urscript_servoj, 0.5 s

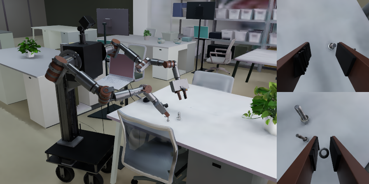R joints -33 79 39 -60 34 57 21, 669 -62 99, 57 32 -76, 50 -87 1, 19. L joints -152 -94 125 -40 -33 66 4, 749 125 173, 37 -33 -87, -67 -75 0, 44. Camera 1027 -1680 875, -32 88 -34, 94 34 0
servoj([-0.5789, 1.3807, 0.6763, -1.0457, 0.5876, 0.9867, 0.3608]) # right
rq_move(187) # right
servoj([-2.6524, -1.6383, 2.1852, -0.7030, -0.5685, 1.1525, 0.0766]) # left
rq_move(99) # left

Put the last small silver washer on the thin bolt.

servoj([-0.5165, 1.6150, 0.7120, -0.7283, 0.5065, 0.8827, 0.3235]) # right
rq_move(199) # right
rq_move(102) # left
